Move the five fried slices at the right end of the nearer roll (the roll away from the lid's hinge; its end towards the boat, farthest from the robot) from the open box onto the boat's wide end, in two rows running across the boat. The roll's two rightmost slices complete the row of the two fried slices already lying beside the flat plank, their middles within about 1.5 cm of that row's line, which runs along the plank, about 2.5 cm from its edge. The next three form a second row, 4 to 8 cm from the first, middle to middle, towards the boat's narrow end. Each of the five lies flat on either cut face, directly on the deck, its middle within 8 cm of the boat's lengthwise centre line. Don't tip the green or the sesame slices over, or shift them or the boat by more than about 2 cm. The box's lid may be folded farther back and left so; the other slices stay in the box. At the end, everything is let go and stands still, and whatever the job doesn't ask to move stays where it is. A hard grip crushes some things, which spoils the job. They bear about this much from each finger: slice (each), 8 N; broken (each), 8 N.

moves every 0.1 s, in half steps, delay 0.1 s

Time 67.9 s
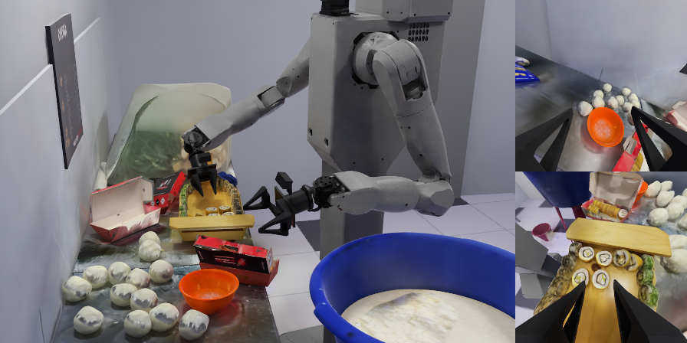C520 R462700729532565431407507463044e517648845 L497664599410519461457472586089e633681680

R519480451520478511500
R510478455514484511500
R507468439515478516500
R511478453514482512500
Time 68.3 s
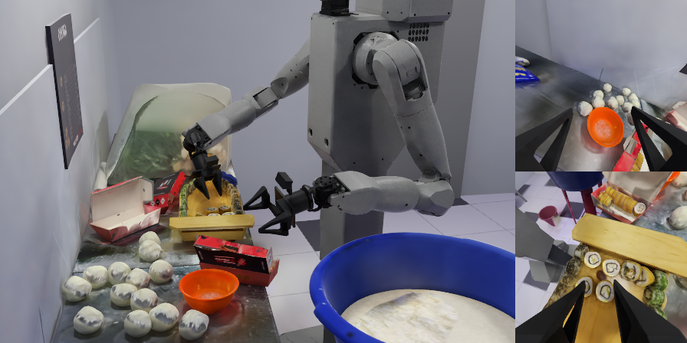C520 R466699722537575445413508452044e511649839 L497664599410519461457472586089e633681680

R522484441519478515500
R516482449512482513500
R523480430516474518500
R529480416523468527500
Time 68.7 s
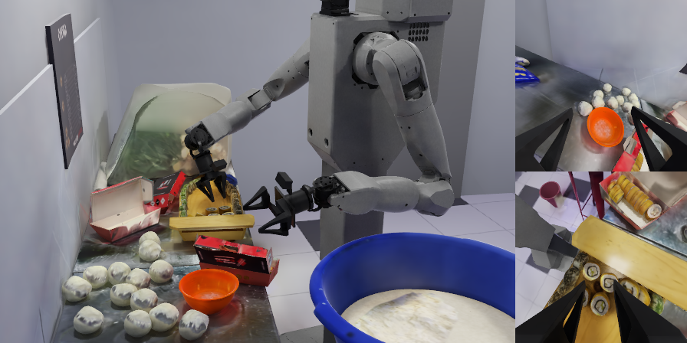C520 R471698713536584461420507441044e502649829 L497664599410519461457472586089e633681680

R535480402529460533500e424492387
R544470382524456537500e422486371
R541474385525456541500e420472365
R539482386523456543500e423462360
